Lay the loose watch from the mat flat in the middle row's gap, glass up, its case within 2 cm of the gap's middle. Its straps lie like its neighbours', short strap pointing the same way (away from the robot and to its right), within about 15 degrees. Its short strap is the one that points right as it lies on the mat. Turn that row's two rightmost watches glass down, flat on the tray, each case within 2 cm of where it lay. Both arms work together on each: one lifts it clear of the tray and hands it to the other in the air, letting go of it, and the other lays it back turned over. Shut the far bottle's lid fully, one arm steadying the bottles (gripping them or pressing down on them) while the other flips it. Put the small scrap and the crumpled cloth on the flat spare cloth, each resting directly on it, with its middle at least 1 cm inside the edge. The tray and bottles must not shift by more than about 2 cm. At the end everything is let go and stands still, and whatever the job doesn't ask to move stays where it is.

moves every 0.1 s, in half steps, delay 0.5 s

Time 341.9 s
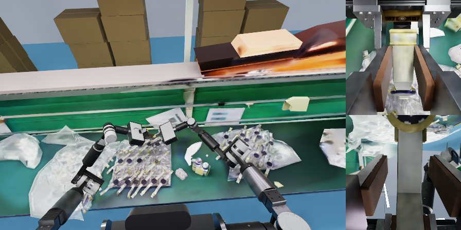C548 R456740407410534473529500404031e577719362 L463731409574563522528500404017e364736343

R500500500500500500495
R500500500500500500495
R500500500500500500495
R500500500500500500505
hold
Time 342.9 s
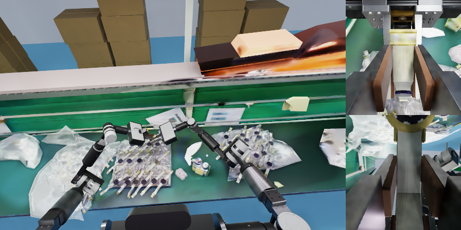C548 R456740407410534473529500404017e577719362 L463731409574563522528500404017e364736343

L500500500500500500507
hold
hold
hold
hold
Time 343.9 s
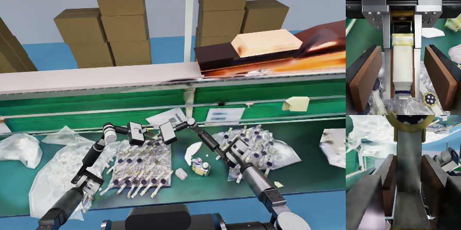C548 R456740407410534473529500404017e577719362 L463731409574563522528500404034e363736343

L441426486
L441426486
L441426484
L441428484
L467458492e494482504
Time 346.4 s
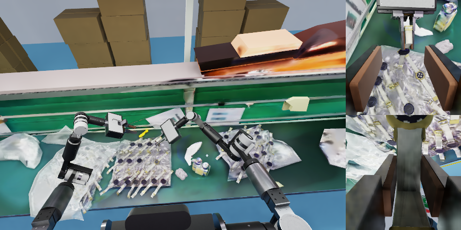C548 R466744407425562475545518412017e580706366 L439703402574563522528500404034e351721345

R516504499515492487500
R501510492509496493500
R493518485511494491500
R489520483511494491500
R493512491506496494500
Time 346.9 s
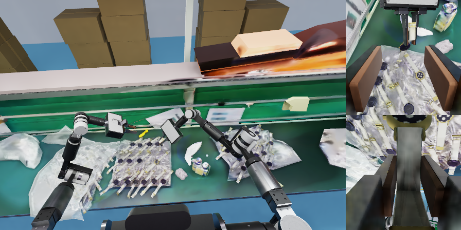C548 R472746406437576481555526421017e582701367 L439703402574563522528500404034e351721345

R488510493
R483512491
R479516486
R479518486
R481516489
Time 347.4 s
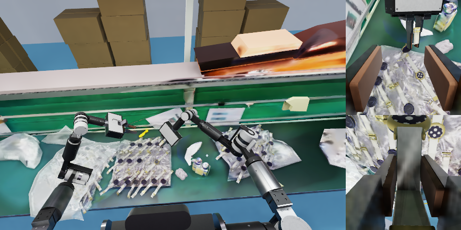C548 R472749404445582486562528427017e581698367 L439703402574563522528500404034e351721345

R481516489
R479518488
R481516489
R483516489
R483520491
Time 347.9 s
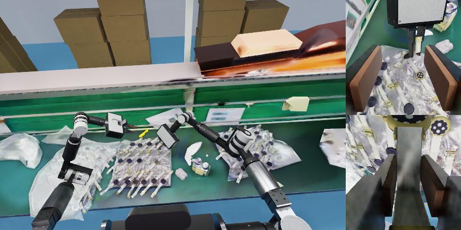C548 R467752401446583486563529427017e578699366 L439703402574563522528500404034e351721345

R481520491
R481520491
R483520491
R483520491
R481520491
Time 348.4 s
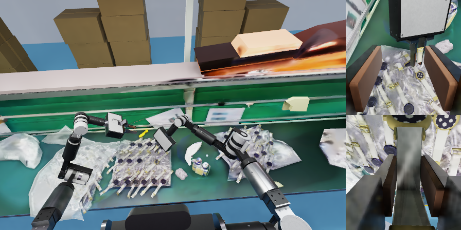C548 R462757399446583486562529427017e574701365 L439703402574563522528500404034e351721345

R483518491
R483518491
R482520493
R481520491
R481520491
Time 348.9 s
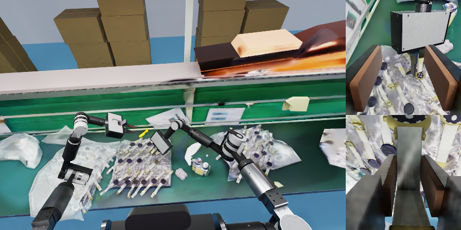C548 R457762396446583486562529427017e570704363 L439703402574563522528500404034e351721345

R483522491
R483522491
R481520491
R483518491
R490510495
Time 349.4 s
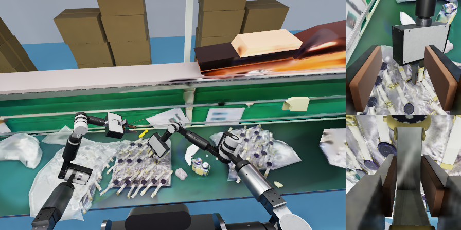C548 R452767394446583486562529427017e565706361 L439703402574563522528500404034e351721345

R492510495
R488514495
R486514493
R490514495
R492514495
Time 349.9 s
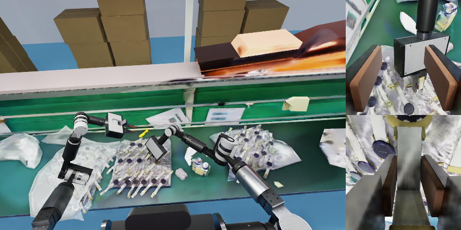C548 R448772392446583486562529427017e560708359 L439703402574563522528500404034e351721345

R490510495
R490508495
R492508495
R494508496
R494508498
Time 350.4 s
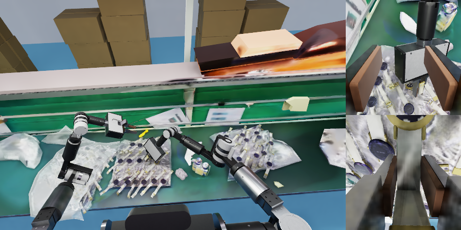C548 R445775391446583486562529427017e558709358 L439703402574563522528500404034e351721345

R494506498
R494506498e496514496
R494506498e496514496
R494504496
R496504498
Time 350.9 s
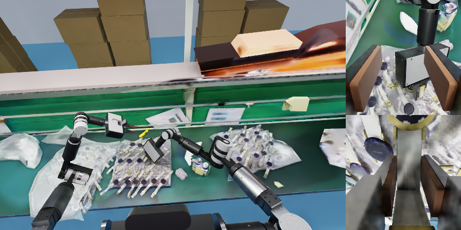C548 R443777390446583486562529427017e555710356 L439703402574563522528500404034e351721345

R498504498
R498504498
R496504498
R496504498
R496504498
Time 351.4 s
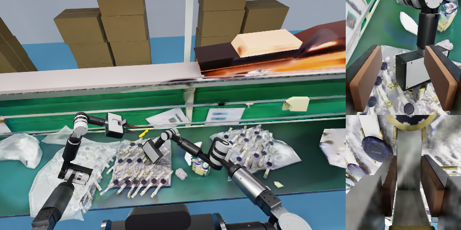C548 R441778390446583486562529427017e553712355 L439703402574563522528500404034e351721345

R496504498
R496504498
R498504498
R498504498
R498504498
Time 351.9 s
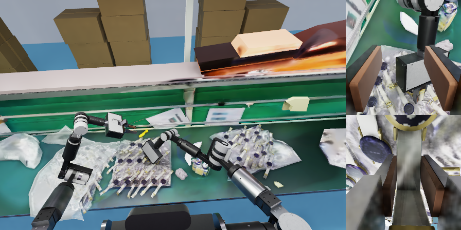C548 R441779389446583486562529427017e552712355 L439703402574563522528500404034e351721345

R498502500
hold
hold
hold
hold
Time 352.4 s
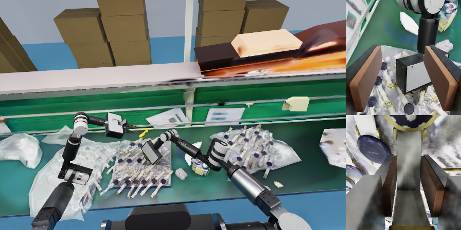C548 R440780389446583486562529427017e552712354 L439703402574563522528500404034e351721345

R500500500500500500540
R500500500500500500540
R514470503500500500537
R530442506500500500518
R539426513500502500506
R541420513
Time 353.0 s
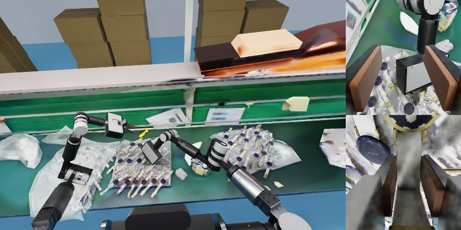C548 R440780389446583486562528427027e552712354 L439703402574563522528500404034e351721345

R523454510
R506488504
hold
hold
R502500498502496500500e502500500
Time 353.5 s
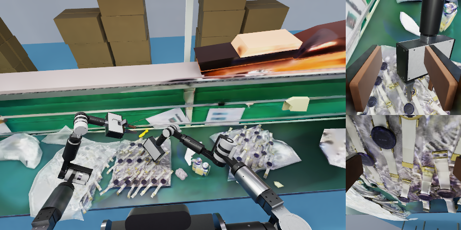C548 R446768390446583486562528427074e559709358 L439703402574563522528500404034e351721345

R509500493506488498500e504496502
R519500487512478495500e506490504
R527502482519468493500e508484507
R536502479521458491500e510478507
R546504475523450488500e510474507
R554504474525444486500e512470507
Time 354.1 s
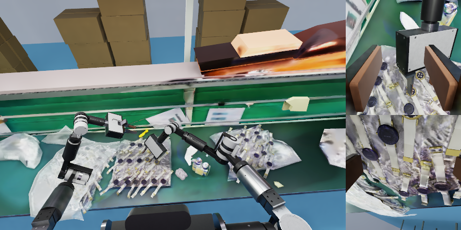C548 R448764390446583486564529429074e562706360 L439703402574563522528500404034e351721345

R562504474525440484500e514468507
R568504477523438484500e516466507
R574506477519434483500e516464507
R582506480517434481500e516464507
R584502482514436479500e516464505
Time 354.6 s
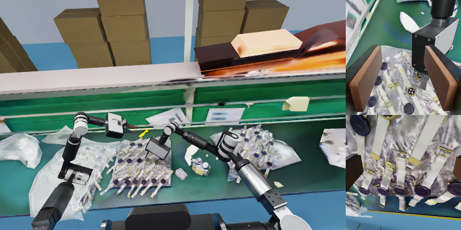C548 R458765384460590484587533464074e565701362 L439703402574563522528500404034e351721345

R581500486509440481500e514466505
R577500490507444482500e516468503
R575498491505448482500e514470503
R567496493503456484500e512474503
R554496496501466486500e510478501
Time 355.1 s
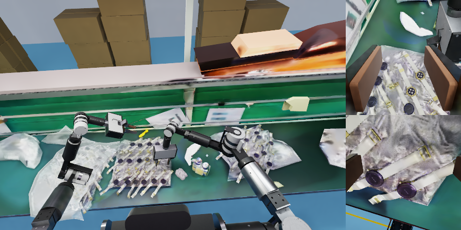C548 R478767378486598484594518528074e569692364 L439703402574563522528500404034e351721345

R540496497499476490500e504484500
R522498498498486494500e504492500
R510500499500494498500e502498500
hold
hold
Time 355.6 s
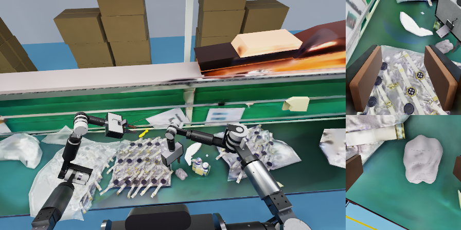C548 R497766375509599488572502569074e572685365 L439703402574563522528500404034e351721345

hold
hold
R508544499500510500500e510526505
R527626488500528500500e529574510
R534642478498530500500e535584509
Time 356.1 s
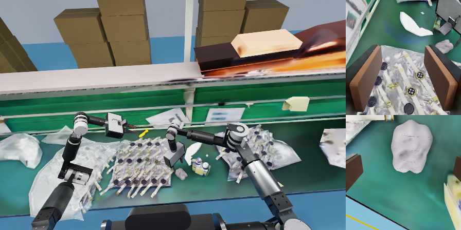C548 R502766374513598488566500575074e574684365 L439703402574563522528500404034e351721345

R519570483498512498500e518542503
R504514494
hold
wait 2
R500500500500500500495
R500500500500500500495
